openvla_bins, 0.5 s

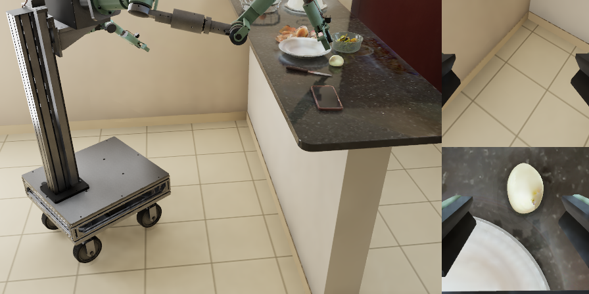R 436 -414 1962, 48 80 35, -29 53 -80, 61. L -474 -609 3008, 54 32 78, 69 37 -63, 75. Base. Head -48 26. Camera 789, 0 -84 -54

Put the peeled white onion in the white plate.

133 132 124 128 137 135 234 128 128 128 128 128 128 255 128 128 128 128 128
